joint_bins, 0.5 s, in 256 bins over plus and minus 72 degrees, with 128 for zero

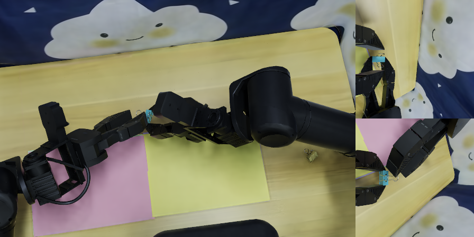R joints -44 -37 53 -127 -77 69 -20, 367 55 100, 27 58 -77, 91 -42 0, 30. L joints 10 34 11 -133 102 66 26, 366 94 138, 46 -69 -56, -33 -71 61, 46. Camera 156 25 1018, 22 -3 -98, -13 -99 0

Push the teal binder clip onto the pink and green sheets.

128 128 128 128 128 128 128 44 123 124 119 131 120 127 128 62
